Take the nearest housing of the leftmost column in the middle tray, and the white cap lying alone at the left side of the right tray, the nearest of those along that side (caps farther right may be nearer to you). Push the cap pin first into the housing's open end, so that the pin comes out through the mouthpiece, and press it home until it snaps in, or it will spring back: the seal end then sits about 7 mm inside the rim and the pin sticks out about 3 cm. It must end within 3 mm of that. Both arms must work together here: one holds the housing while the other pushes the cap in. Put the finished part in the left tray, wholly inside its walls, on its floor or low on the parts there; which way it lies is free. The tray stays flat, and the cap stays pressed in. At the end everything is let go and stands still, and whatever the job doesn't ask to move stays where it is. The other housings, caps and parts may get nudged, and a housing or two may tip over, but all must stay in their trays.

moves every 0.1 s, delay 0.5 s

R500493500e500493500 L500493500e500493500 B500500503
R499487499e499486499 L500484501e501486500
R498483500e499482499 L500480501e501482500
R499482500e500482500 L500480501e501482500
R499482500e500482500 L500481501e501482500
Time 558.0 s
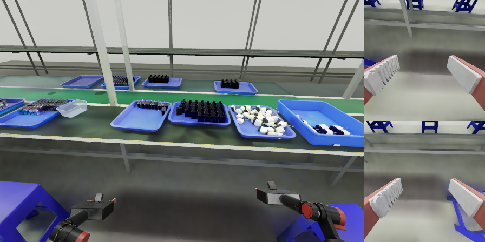C530 R605675381501568573600501498070e607634257 L408684370503565576600497498070e400637242 E500530

R499483499e500482499 L500481501e501482500
R499483499e500482499 L500480501e501482500
R500483500e499482500 L500480501e501482500
R500482500e499482500 L500481501e501482500
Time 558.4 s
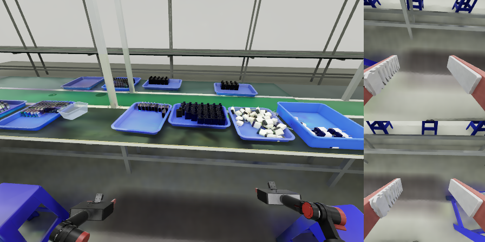C530 R606675381501568573600500498070e607635257 L408685370503565576600498498070e400638242 E500530

R499482500e500483500 L500481501e500482500
R499483499e500483500 L500481501e500482500
R499483499e500482499 L500481501e501482500
R499482500e500482500 L500480501e501482500
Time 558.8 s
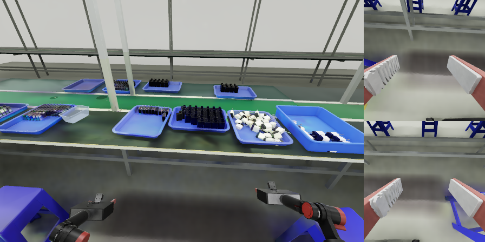C530 R605675381501568573600500498070e607635257 L408685370503565576600497498070e400638242 E500530

R499482500e499482500 L500480501e501482500
R499483500e499482500 L500480501e501482500
R499483499e500482499 L500480501e501482500
R499482499e500482499 L500481500e501482500
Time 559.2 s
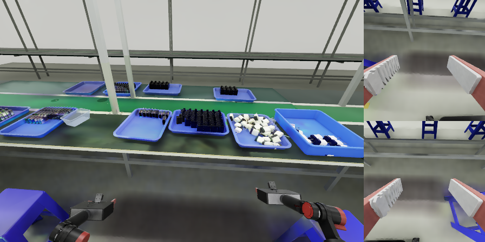C530 R606674381501568573600500498070e607635257 L408685370503565576600497498070e400638242 E500530

R500483500e499482500 L500481500e500482500
R500483500e499482500 L500480501e500482501
R499482500e500482500 L500481501e501482501
R499482500e500482500 L500481501e501482501
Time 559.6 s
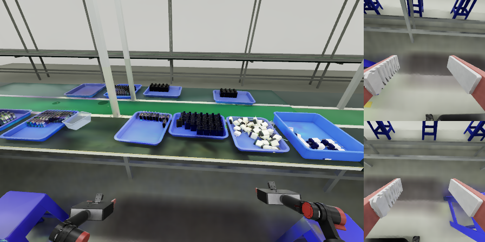C530 R605675381501568573600500498070e607635257 L408685370503565576600497498070e400638242 E500530

R499483499e500483499 L500480501e501482500
R499483499e500483499 L500480501e501482500
R499483500e499482500 L500481501e501482500
R499488500e499488500 L500486501e501488500
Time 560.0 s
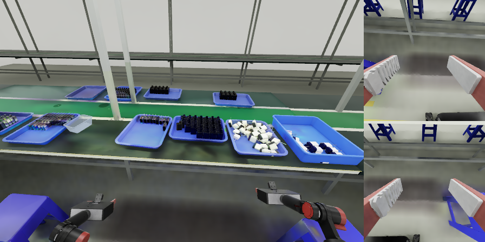C530 R606675381501568573600500498070e607635257 L408685370503565576600497498070e400638242 E500530

R499495500e500495500 L500493501e501495500
R500499499e500498499 L500498501e500498500
R500500499e500498499 L500498501e500498500
Re499498499 L500498501e501498500
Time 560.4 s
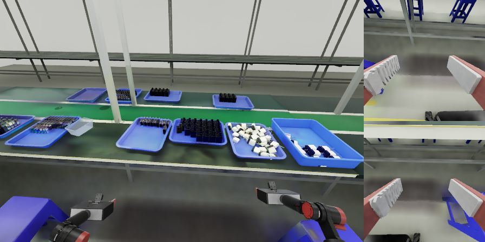C530 R605674381501568573600500498070e607635257 L408685370503565576600497498070e400638242 E500530

Re499498500 L500498501e501498500
hold
hold
hold
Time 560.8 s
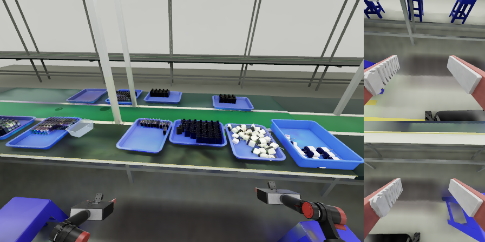C530 R605674381501568573600500498070e606635257 L408684370503565576600497498070e401638243 E500530

hold
R496497497498501501500 L503496499498499500500
R492495494497503501500 L507493499496499500500
R482490488493506502500 L515485499492498499500
R474485482489509504500 L521479498489496498500
R466479477485511505500 L529469498485495498500
R461476472483513506500 L534465496481495498500
R458473472483514506500 L537461498481494497500
R458474471483513506500 L537461498481494497500
R458474471483513506500 L537460498481494498500
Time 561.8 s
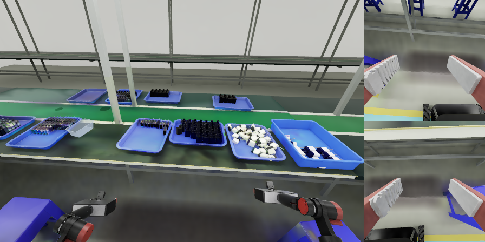C530 R600672377504574567600503491070e601635260 L412680369501572569600497502070e405637249 E500530

R458474471482514506500 L538460498481494498500
R458474471482514507500 L537460497481494498500
R458474471483513507500 L536460497481494497500
R464477475485511505500 L531465498484496497500
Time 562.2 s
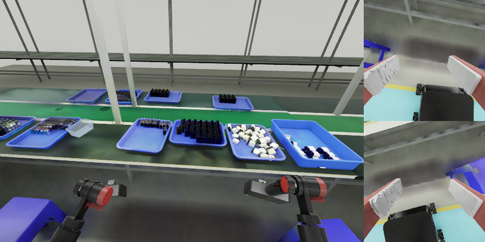C530 R584662365508589544595507469070e585630271 L426667367499589546599495512070e419632269 E500530

R469480479487509504500 L526471498487497498500
R479487486492506503500 L517481498491497499500
R487492492495504502500 L511487500495499499500
R494496496497502501500 L505494500
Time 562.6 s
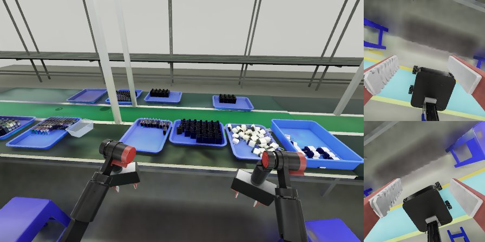C530 R566652352505598518586505448070e571620283 L441651365498598518597498522070e433615291 E500530

R498498499 L502497501
hold
hold
B505498500
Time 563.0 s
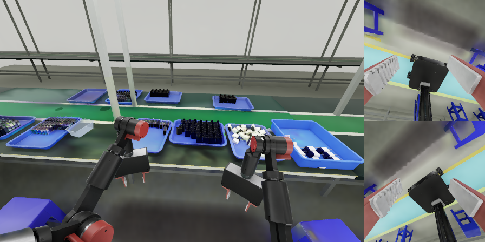C530 R555645345501600501579500438070e564612288 L451641364500600501596500527070e440600302 E500530

B510497500
B514496500
B517494500
B518494500
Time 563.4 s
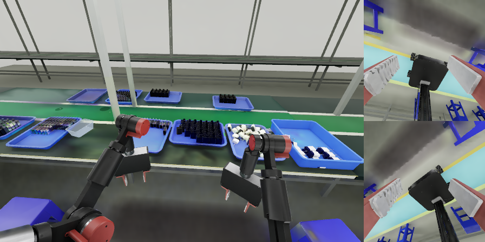C530 R554645344500600500578500437070e563611289 L451640364500600500596500527070e440598303 E500530

B518494500
B519494500
B519494500
B519493500
B519493500
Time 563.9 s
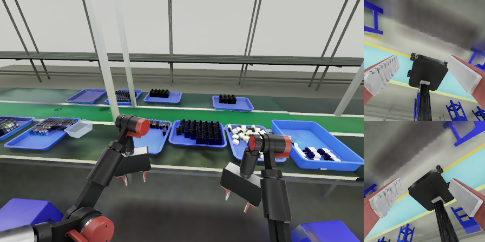C530 R554645344500600500578500437070e563611289 L452640364500600500596500527070e440598303 E500530

B518493500
B518494500
B518494500
B518494500
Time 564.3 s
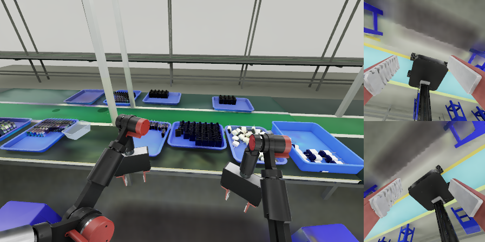C530 R554645344500600500578500437070e563611289 L452640364500600500596500527070e440598303 E500530

B518494500
B518494500
B518494500
B519493500
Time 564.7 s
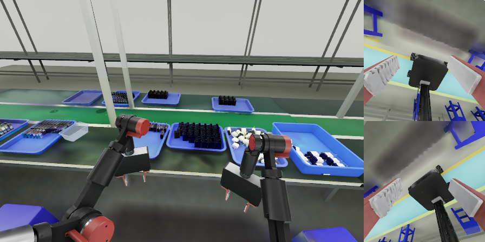C530 R554645344500600500578500437070e563611289 L452640364500600500596500527070e440598303 E500530

B519493500
B519493500
B519494500
B518494500
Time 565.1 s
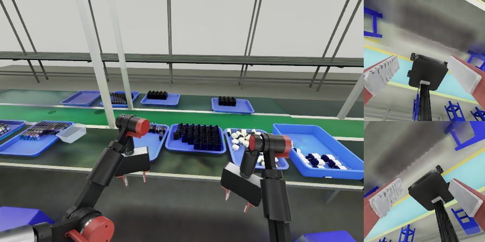C530 R554645344500600500578500437070e563611289 L452640364500600500596500527070e440598303 E500530

B518494500
B518494500
B518494500
B518494500
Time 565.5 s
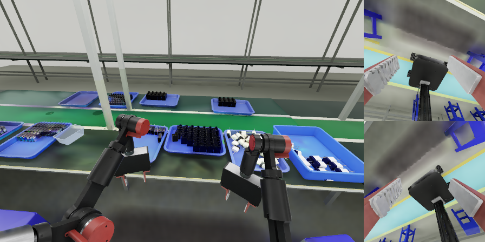C530 R554645344500600500578500437070e563611289 L452640364500600500596500527070e440598303 E500530

B518493500
B518493500
B519493500
B519494500
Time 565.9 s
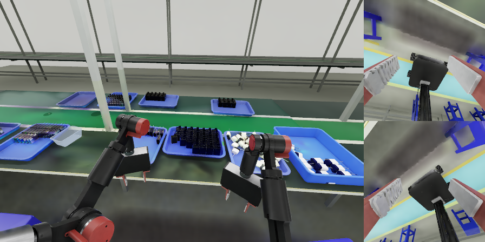C530 R554645344500600500578500437070e563611289 L452640364500600500596500527070e440598303 E500530

B519494500
B519494500
B518494500
B518494500
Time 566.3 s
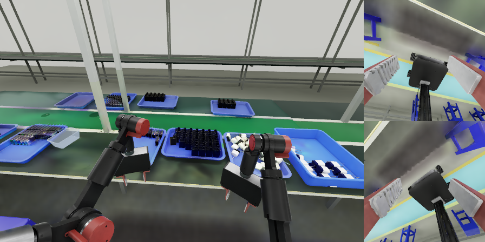C530 R554645344500600500578500437070e563611289 L452640364500600500596500527070e440598303 E500530

B518494500
B518493500
B518493500
B518493500
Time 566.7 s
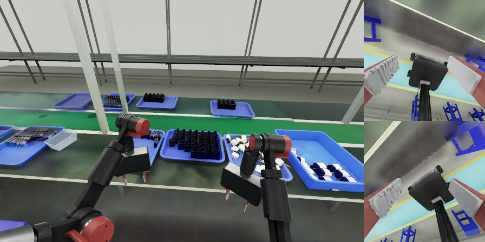C530 R554645344500600500578500437070e563611289 L452640364500600500596500527070e440598303 E500530

B519494500
B519494500
B519494500
B518494500
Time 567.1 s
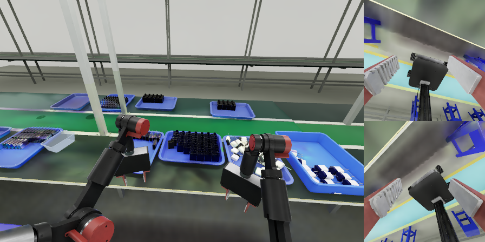C530 R554645344500600500578500437070e563611289 L452640364500600500596500527070e440598303 E500530

B518494500
B518494500
B518493500
B519493500
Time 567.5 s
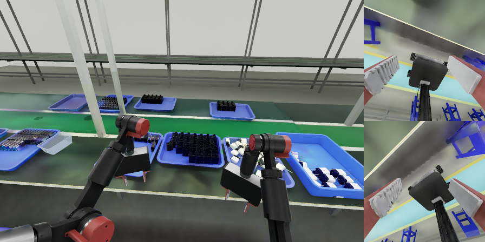C530 R554645344500600500578500437070e563611289 L452640364500600500596500527070e440598303 E500530

B519493500
B519494500
B518494500
B518494500
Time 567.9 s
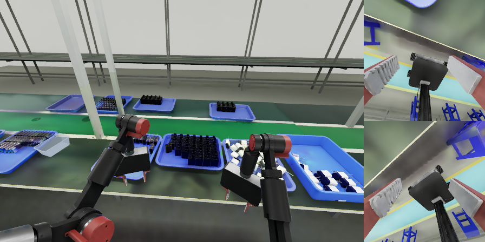C530 R554645344500600500578500437070e563611289 L452640364500600500596500527070e440598303 E500530

B518494500
B518494500
B518494500
B518493500
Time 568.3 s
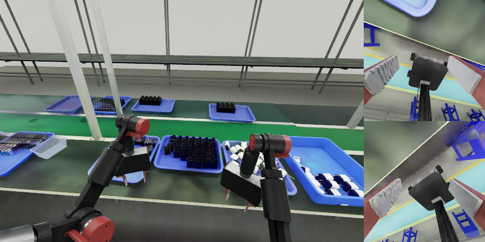C530 R554645344500600500578500437070e563611289 L452640364500600500596500527070e440598303 E500530

B518493500
B519493500
B519494500
B519494500
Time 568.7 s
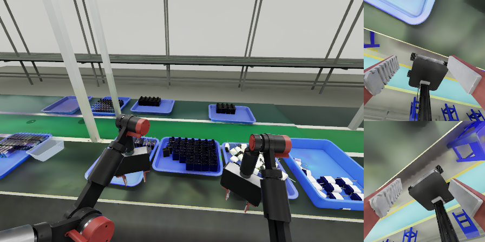C530 R554645344500600500578500437070e563611289 L452640364500600500596500527070e440598303 E500530

B519494500
B518494500
B518494500
B518494500
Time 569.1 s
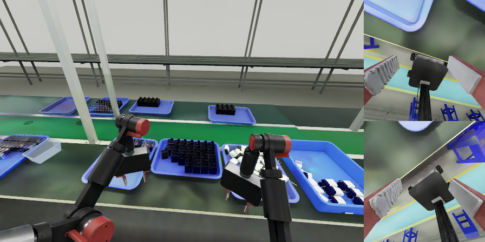C530 R554645344500600500578500437070e563611289 L452640364500600500596500527070e440598303 E500530

B518493500
B518493500
B518493500
B519494500
